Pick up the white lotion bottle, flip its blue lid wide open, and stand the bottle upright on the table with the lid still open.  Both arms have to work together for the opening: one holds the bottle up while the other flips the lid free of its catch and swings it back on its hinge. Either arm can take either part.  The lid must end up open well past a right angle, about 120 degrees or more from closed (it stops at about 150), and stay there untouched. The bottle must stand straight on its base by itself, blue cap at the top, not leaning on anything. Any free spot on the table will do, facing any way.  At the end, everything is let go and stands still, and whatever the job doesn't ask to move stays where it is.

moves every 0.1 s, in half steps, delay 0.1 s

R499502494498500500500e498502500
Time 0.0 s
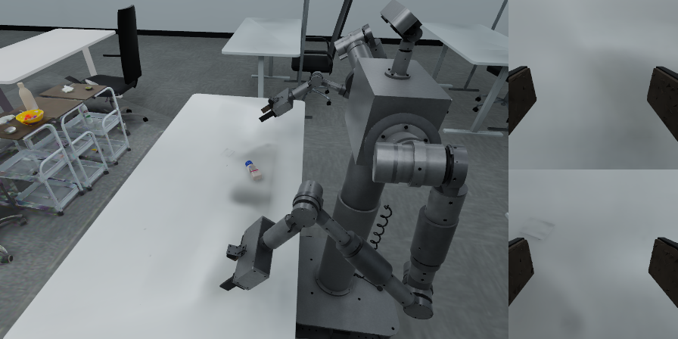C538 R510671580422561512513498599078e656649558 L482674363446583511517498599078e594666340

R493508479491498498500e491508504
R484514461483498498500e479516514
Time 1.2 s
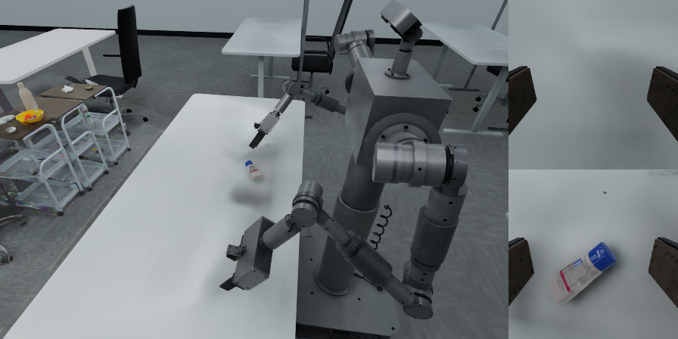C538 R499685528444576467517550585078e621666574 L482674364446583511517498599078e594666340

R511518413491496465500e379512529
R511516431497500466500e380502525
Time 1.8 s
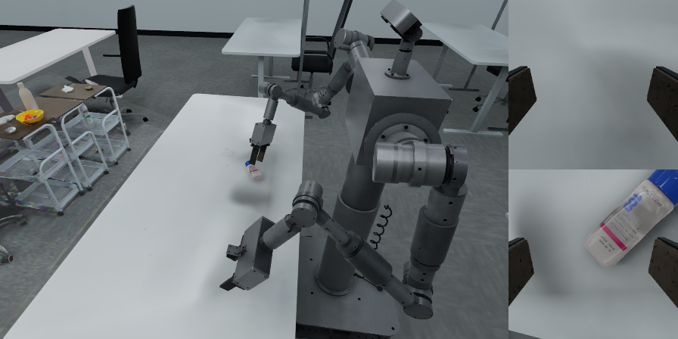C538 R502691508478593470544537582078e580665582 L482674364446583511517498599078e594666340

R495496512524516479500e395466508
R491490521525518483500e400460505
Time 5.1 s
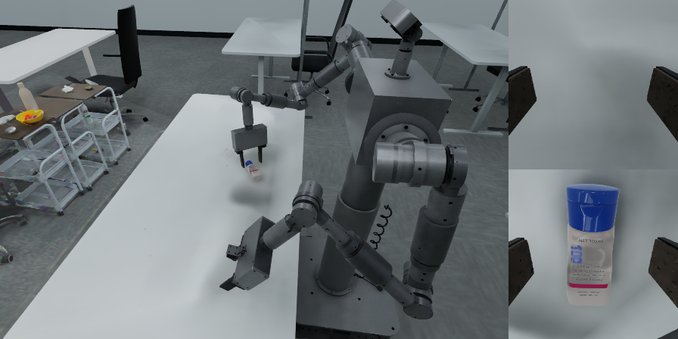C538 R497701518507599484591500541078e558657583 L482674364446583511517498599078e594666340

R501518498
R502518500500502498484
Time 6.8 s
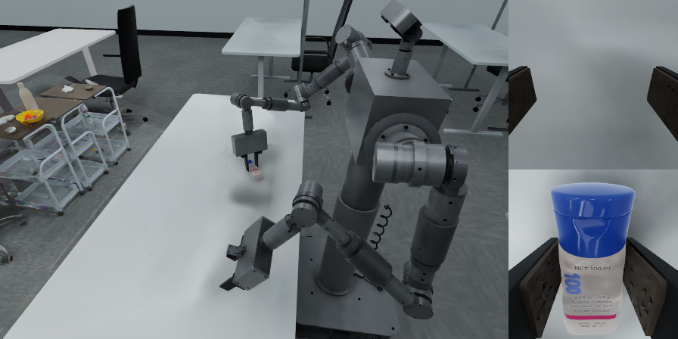C538 R498705518508598483592500538036e560658583 L482674364446583511517498599078e594666340

R498476500
R498494499
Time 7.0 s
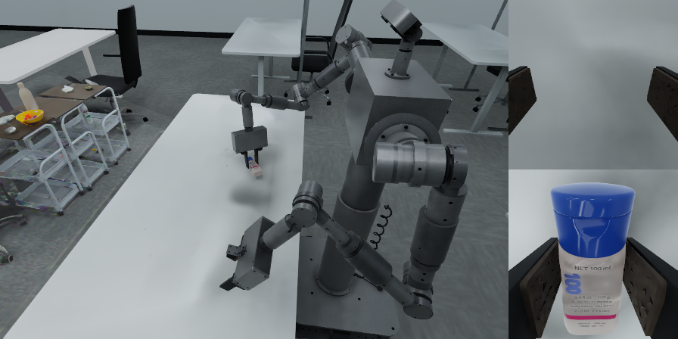C538 R498701518507598483592500538036e559658583 L482674364446583511517498599078e594666340

hold
hold
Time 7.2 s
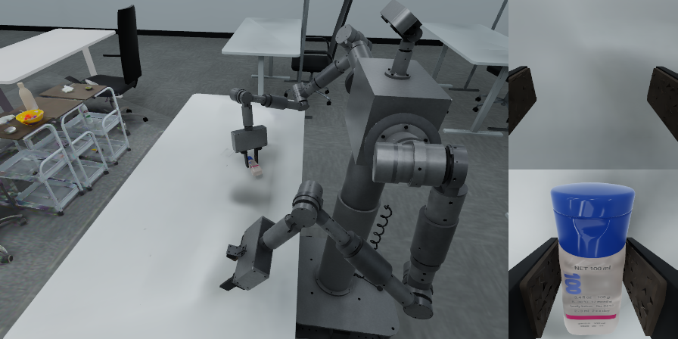C538 R498702518507598483592500538036e559658583 L482674364446583511517498599078e594666340

hold
hold
R499496496500492508490 L500500500500500500472
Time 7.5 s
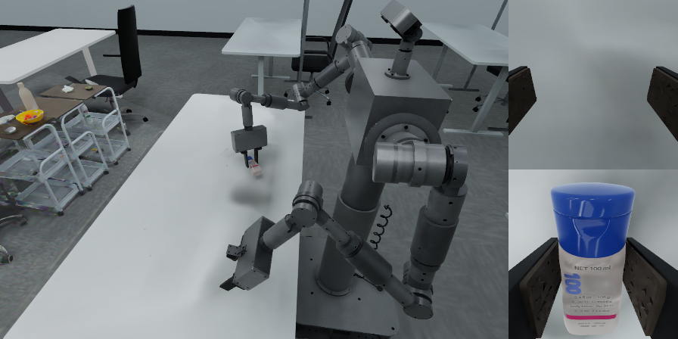C538 R498702518507598483592500538036e559658583 L482674364446583511517498599078e594666340

R498492492500484516490 L500500500500500500472
R498490490502480522490 L500500500500500500489
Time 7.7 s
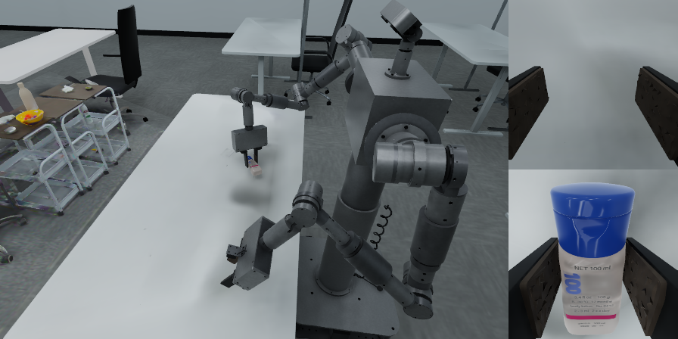C538 R497700516502598483590506543036e560658584 L482674364446583511517498599052e594666340

R497488488503476526490
R497486486501474527490
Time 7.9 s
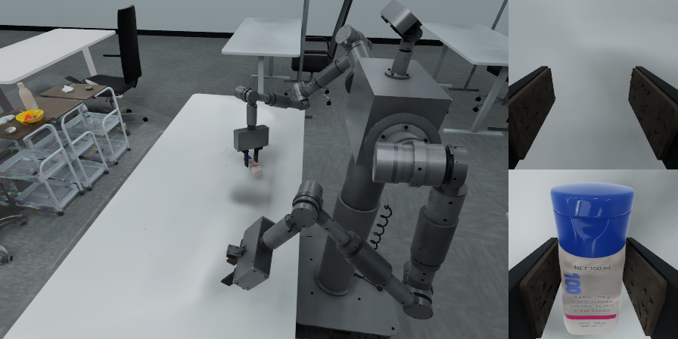C538 R497699515494598483585514552036e561658586 L482674364446583511517498599050e594666340

R497486486501476527490
R497488488503476528490
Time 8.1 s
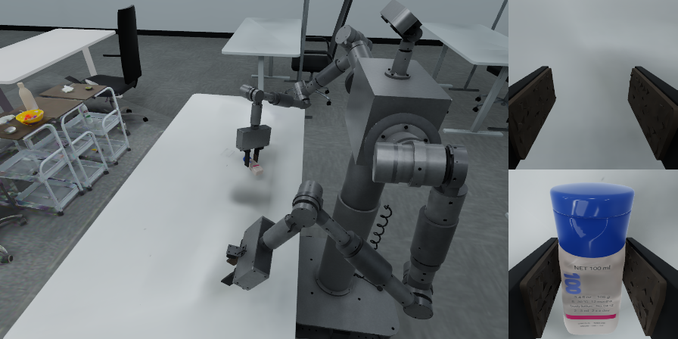C538 R496697513485597482577522559036e563657589 L482674364446583511517498599050e594666340

R497488488503474528490
R497488488501474527490
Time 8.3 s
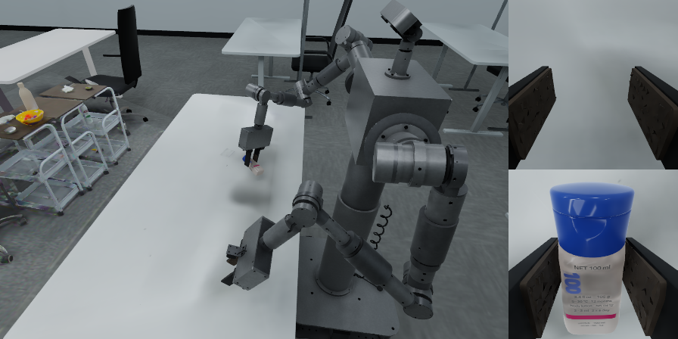C538 R496696512477595482568530567036e565657592 L482674364446583511517498599050e594666340

R498490490501476527490
R498488490501476529490
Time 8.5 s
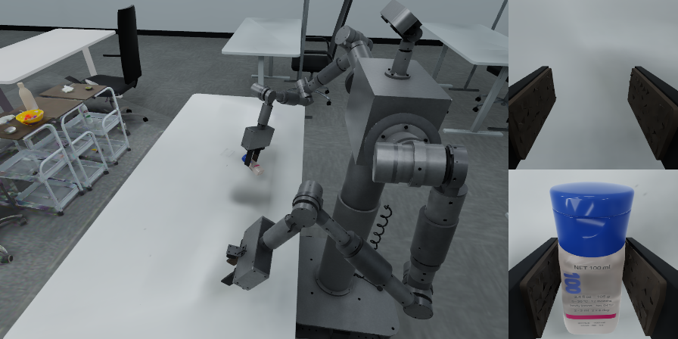C538 R495695511471593480560535572036e567657595 L482674364446583511517498599050e594666340

R499488488501474529490
R497490488501474527490
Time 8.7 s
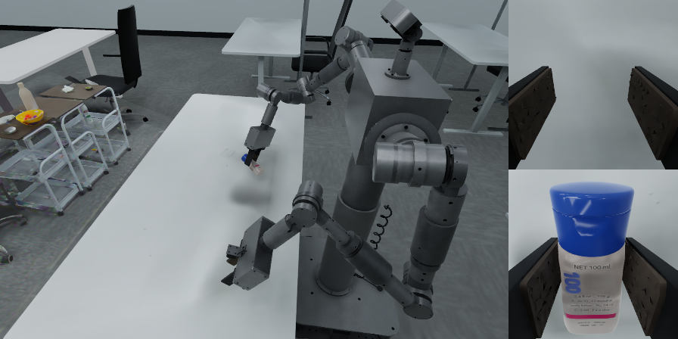C538 R495693509461589476546542578036e571656600 L482674364446583511517498599050e594666340

R498490490503476526490
R498490492503476526490
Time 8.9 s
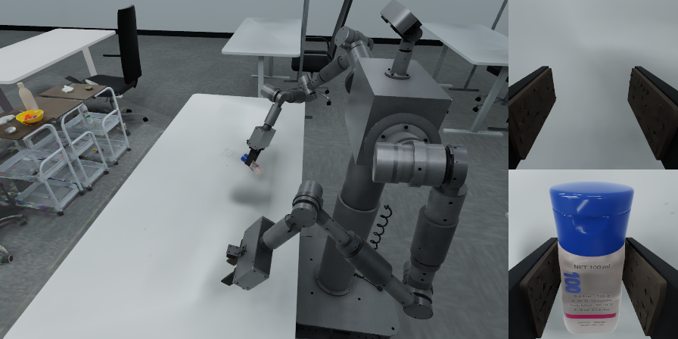C538 R495692508454585472534545583036e573654603 L482674364446583511517498599050e594666340

R498490492501474527490
R498490492501476527490
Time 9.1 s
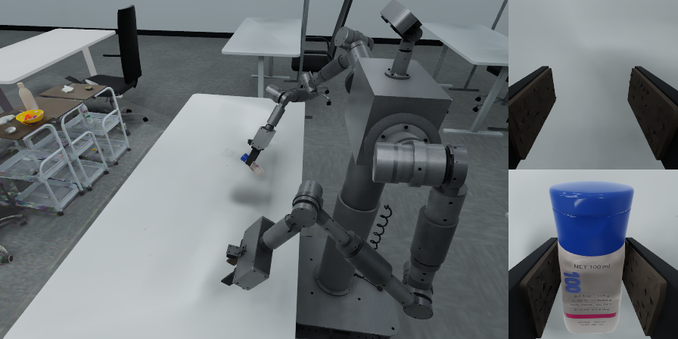C538 R495691507450581469524547585036e575653606 L482674364446583511517498599050e594666340

R500490492503476528490
R500492492503474528490
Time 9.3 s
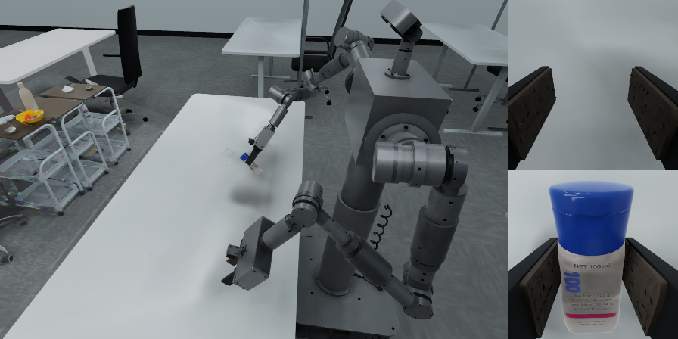C538 R494689505444574463507549587036e579650612 L482674364446583511517498599050e594666340

R500492492501474527490
R498492492501476527490
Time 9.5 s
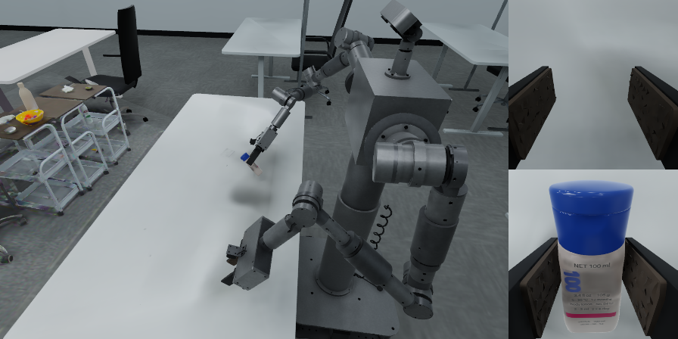C538 R494688504440568457493548587036e581647616 L482674364446583511517498599050e594666340

R498492492503478526490
R500496498502486514490
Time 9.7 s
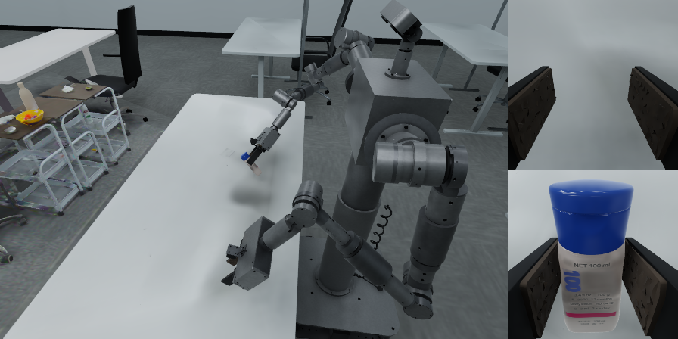C538 R494687503438563454483547587036e583645619 L482674364446583511517498599050e594666340

R500498498500486515490
R499494494501482520490
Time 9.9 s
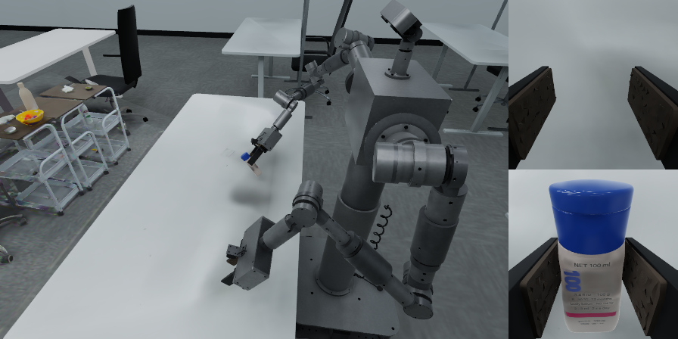C538 R494686503437559449473545585036e584642622 L482674364446583511517498599050e594666340

R501496496502486516490
R499496496500484516490
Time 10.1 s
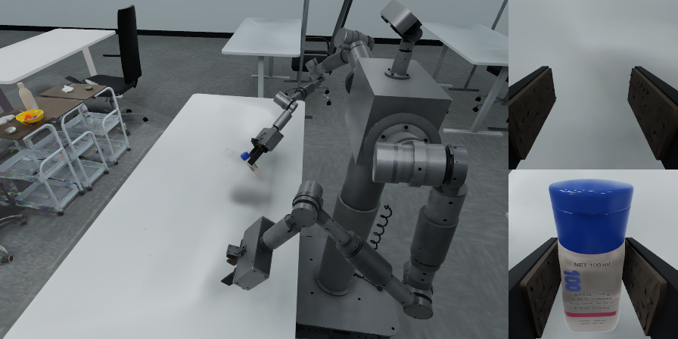C538 R494686502436556447467543584036e584641623 L482674364446583511517498599050e594666340

R499494496501482518490
R499496496503484518490
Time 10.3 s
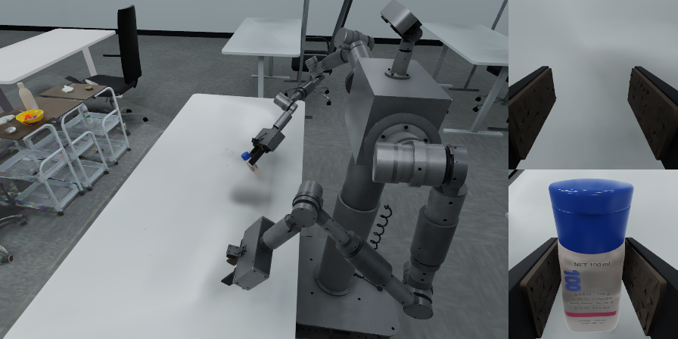C538 R494686502436551442457540581036e584638626 L482674364446583511517498599050e594666340

R499498496502486516490
R499496496500486516490
